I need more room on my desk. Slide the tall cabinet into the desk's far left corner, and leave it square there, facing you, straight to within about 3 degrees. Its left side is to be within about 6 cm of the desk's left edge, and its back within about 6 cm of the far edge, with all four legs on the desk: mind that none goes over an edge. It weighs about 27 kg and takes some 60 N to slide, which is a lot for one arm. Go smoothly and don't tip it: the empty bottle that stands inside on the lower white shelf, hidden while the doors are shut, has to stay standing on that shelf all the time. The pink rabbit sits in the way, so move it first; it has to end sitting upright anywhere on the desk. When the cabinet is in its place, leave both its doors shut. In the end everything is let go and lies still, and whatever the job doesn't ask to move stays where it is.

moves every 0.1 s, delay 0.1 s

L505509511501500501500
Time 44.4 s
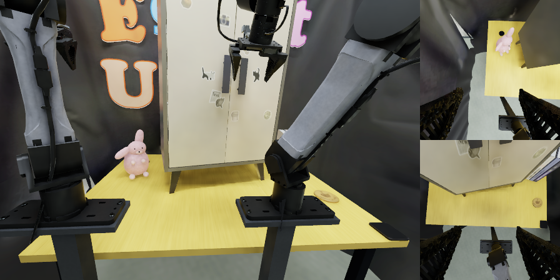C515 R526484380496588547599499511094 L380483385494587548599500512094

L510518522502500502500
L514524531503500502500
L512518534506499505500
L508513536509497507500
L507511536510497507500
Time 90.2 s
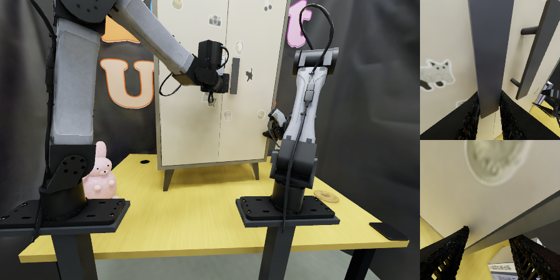C515 R571536460446528580559445559068 L504486432517504598599499483029

R401461475515457510500 L334440506515436483490
R396459474515456510500 L329438505515435482490
R394459474515456509500 L326437505516435482490
R392459474515456509500 L323437505516435482490
R390458474515456508500 L321437505516436482490
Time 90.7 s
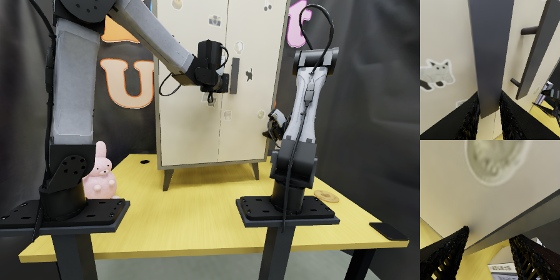C515 R570536460446527580560445559068 L503486432517504598598499483029

R388458474515457507500 L319437505517435482490
R387456476516459505500 L316437505517435483490
R387455478517460504500 L315437505517435483490
R386453481518462502500 L312438506517435484490
R500500500500500500500 L500500500500500500490
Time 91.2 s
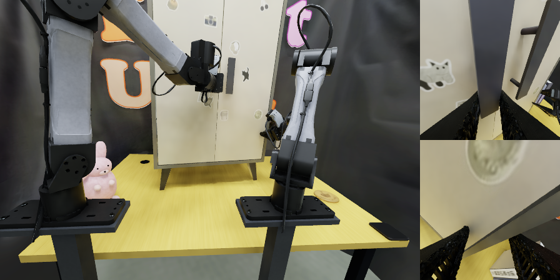C515 R567536459445526579560446559067 L500486433520505598598499480029

R500500500500500500500 L500500500
R498499501 L496498503500497500490
R498499501 L493496504501496499490
R499499500 L493496504501496499490
R499499499 L493496503501496499490
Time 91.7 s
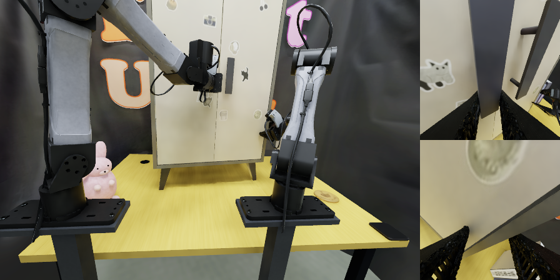C515 R566536459445525579560446559067 L499486433521505598598499479030

R500499499 L492496502501496499490
R501498498 L492496502501496499490
R501498498 L492496502501496499490
R501499498 L494497501501497499490
R501498498 L498499500500499500490
R501498498 L500500500
R501499498
R501499498
R500499498
R501499498
R501499498
R500499498
R501498498
R501499498
R501499498
R481491497503490501500 L461497507501485500490
R461483496507483501500 L423494514501469500490
R444477493510476502500 L390493512501455500490
R427470490513469503500 L357490510502441500490
R416466487515463503500 L334489505502431500490
R404461484517459504500 L312488499502421500490
R405461483517459504500 L313489499502422500490
R406462483517459504500 L313488499502422500490
R406462483517459503500 L312488499502422500490
R406461483517459504500 L313488499502422500490
R406462483517459504500 L313489499502422500490
R406462483517459503500 L313488499502422500490
R406462483517459504500 L313488499502422500490
R406462483517459504500 L313488499502422500490
R405463481515458505500 L311488499502421500490
R404465478514458506500 L309488499502421500490
R403465477514458506500 L307489499502421500490
R401465477515458506500 L305489499502421500490
R399465477515458505500 L302489499502421500490
R396465476515458505500 L300489499502421500490
R392465475515458505500 L296490500502422500490
R388464474515458505500 L293490500502423501490
R389465475514458505500 L293490500502423501490
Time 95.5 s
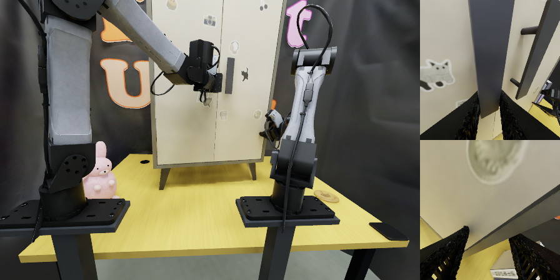C515 R566536459446524580561445558068 L499486433520505598598499480029

R389465475514458504500 L293490500502423501490
R389465475513457504500 L293490500502423501490
R389465475513457504500 L293490500502423501490
R389465475513457504500 L293490500502423501490
R389465475513457504500 L293490500502423501490
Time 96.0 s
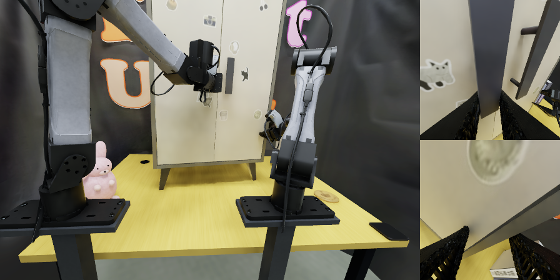C515 R566536459446524581561445557068 L499486433520505598598499480029

R389465475513457504500 L293490500502423501490
R389465475513457504500 L293490500502423501490
R389465475513457504500 L293490500502423500490
R389465475513457504500 L293490500502423501490
R389465475513457504500 L293490500502423501490
R389465475513457504500 L293490500502423501490
R389465475513457504500 L293490500502423501490
R500500500500500500500 L500500500500500500490
hold
R495499500 L495499502
R494498499 L493499503500497500490
R495498499 L492499503500497500490
R496498498 L492499503500497500490
R497498498 L492499503500497500490
R497497497 L492499503500497500490
R498497497 L492499503500497500490
R499497496 L492499503500497500490
R500497496 L492499503500497500490
R500497496 L492499503500497500490
R477487498505491499500 L460496510501486500490
R454477499510484498500 L428493517501476499490
R436469498513478498500 L401491519502467499490
R417461496517472497500 L374489520503458499490
R403455494520468497500 L355487518503452499490
R390449491523463496500 L335486517503445499490
R381445489525460496500 L323485514503439499490
R374441486526457495500 L312484511504433499490
R500500500500500500500 L500500500500500500490
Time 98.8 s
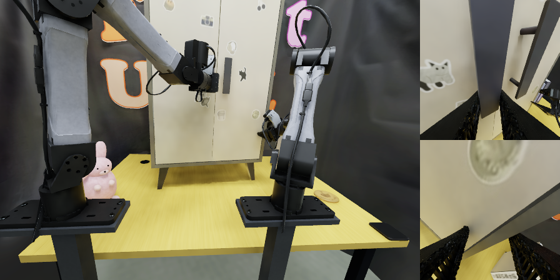C515 R563536459445522580561445557067 L495486434524505597597499476029

R500500500 L500500500
R498499500 L492499506500497500490
R498498499 L494499505
R498498499 L494499505
R499498499 L494498504
R499498499 L494499503
R499498499 L493499502
R499498499 L493499501
R499498499 L493499500
R499498499 L493499500
R484493494502491501500 L457496507501483499490
R469489490504485502500 L421493514501469498490
R456485485505479504500 L391491513501456497490
R444481480507473505500 L361489512501444496490
R437479476508469505500 L342487508502436495490
R429476472509465506500 L322486505502428494490
R425475470509464506500 L313486502502425494490
R421474467510462507500 L302486499502421494490
R419474465510463506500 L299486498502421494490
R417475463510463506500 L295486497502420494490
R413475461510464506500 L288487495502420494490
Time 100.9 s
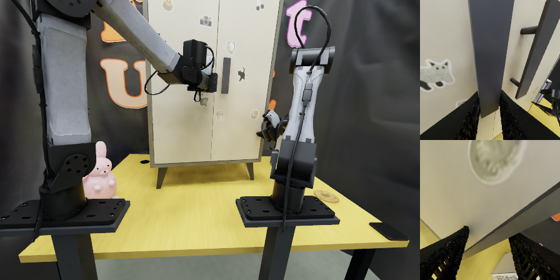C515 R563536459446522581562445556068 L495486434523505597597499477029

R413474461509463505500 L288487495502420494490
R413475462508462505500 L288487495502420494490
R413475462508460505500 L288487495503420494490
R414475462508459505500 L289486495503420494490
R414475463508459506500 L289487495503420494490
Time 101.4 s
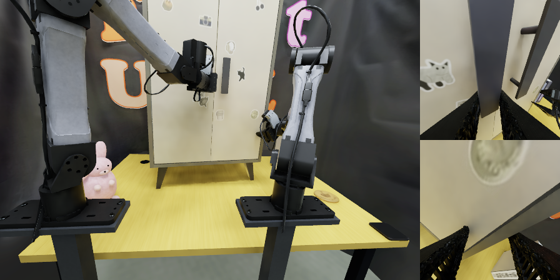C515 R563536459449521583563444553068 L495486434523505597597499477029

R414474463508459506500 L289487495503420494490
R414475463508459506500 L289487495503420494490
R414475463508459506500 L289486495503420494490
R414475463508459506500 L289487495503420494490
R414475462508459506500 L289487495503420494490
R414475462508459506500 L289487495503420494490
R414475463508459506500 L289487495503420494490
R414475463508459506500 L289487495503420494490
R500500500500500500500 L500500500500500500490
hold
R497499499 L495499502
R497498499 L492499503500497500490
R498498499 L492499503500497500490
R498498498 L492499503500497500490
R499498498 L492499503500497500490
R499498498 L492499503500497500490
R481495493500488501500 L492498503500497500490
R463493488500479503500 L492499503500497500490
R456495483499473505500 L492499503500497500490
R449497477497468506500 L492499503500497500490
R449499474496466508500 L492499503500497500490
R448501471494464509500 L492499503500497500490
R450500471494465510500 L492499503500497500490
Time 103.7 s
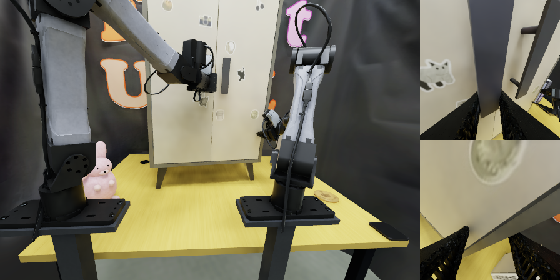C515 R563536459442526577556445561068 L495486434523505597597499477029

R452500472494467511500 L492499503500497500490
R454498474494470511500 L492499503500497500490
R456496476493472511500 L492499503500497500490
R457496479493475510500 L484498505500493500490
R458496481494478509500 L476497507501490500490
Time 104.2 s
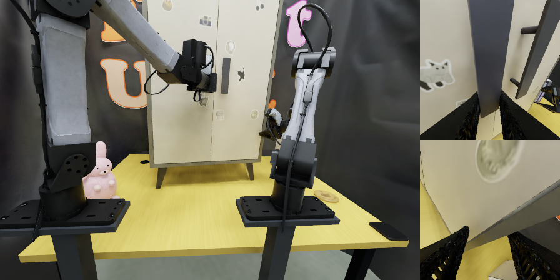C515 R564535459431533564541445573067 L495486434523505597597499477029

R455494482495480510500 L456495510501482499490
R452491484497482510500 L436493513502475499490
R443486483498481514500 L415491514502466499490
R434480481500480517500 L395489514502458499490
R427478480500478519500 L378488512503451499490
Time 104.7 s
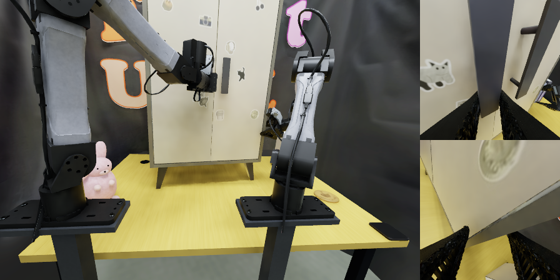C515 R564535459429536560536445575067 L495486434523505597597499477029

R420476479500476521500 L361487511503444499490
R416475478500475522500 L350486509503440499490
R412474477500474523500 L339485507504436498490
R412474477500474523500 L340485506503436499490
R412474477500474523500 L341485506503436499490
R412474477500474523500 L341485506503436499490
R412474477500474523500 L341485506503436499490
R412474477500474523500 L341485506503436499490
R412474477500474523500 L341486506503436499490
R412474477500474523500 L341486506503436499490
R412474477500474523500 L341485506503436499490
R407465476505472523500 L338477505506436496490
R402455476509469524500 L334469505508435494490
R400455474509469524500 L332469504509435494490
R398455472508469524500 L330469504509436494490
R395455470508469523500 L326470504509436494490
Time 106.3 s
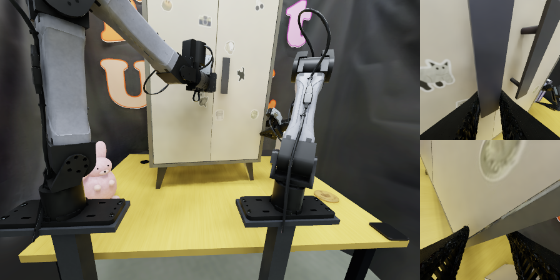C515 R564535459428534561535443574067 L494486434523505597597499477029

R392455467508469522500 L323471504508437494490
R387454464508468521500 L322472504508438495490
R385454462508467520500 L322473504508439495490
R383453462509466519500 L324475505508439495490
R500500500500500500500 L500500500500500500490
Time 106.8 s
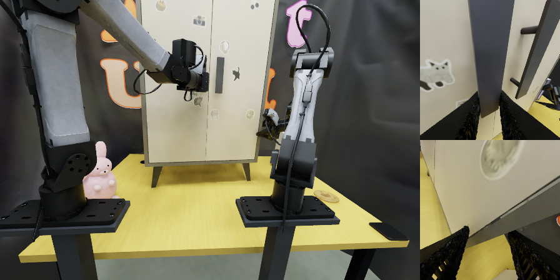C515 R559535457427531561536442573067 L488486433527505596596499473029

R500500500500500500500 L500500500500500500490
R498499500 L495499503
R498500498 L492498504500496500490
R498500497 L492498503500496500490
R498500497 L492498503500496500490
